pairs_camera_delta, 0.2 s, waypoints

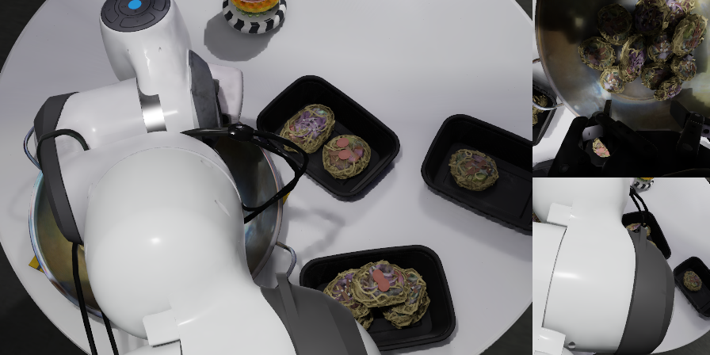R -99 -9 1117, 8 46 88, -66 -64 39, 87. Camera 1105, 0 -47 -88

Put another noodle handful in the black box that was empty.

position x=+8 y=+18 z=+6 rotation rx=+0.8 ry=+6.0 rz=+5.9 grip=-1
